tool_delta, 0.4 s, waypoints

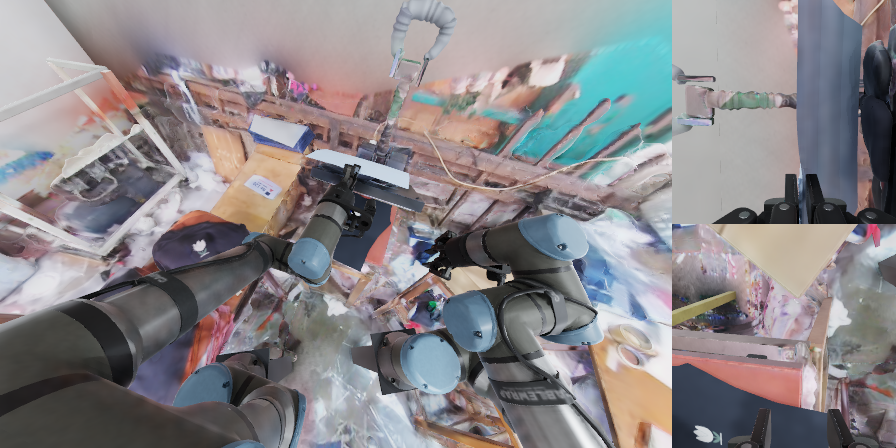R 321 523 237, -13 95 27, -34 21 -92, 40. L 80 351 423, 38 5 92, -2 100 -5, 9. Camera 747, 6 83 56, 100 -7 0

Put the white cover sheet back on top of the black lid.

R500500500500500500501 L502577508505500500491
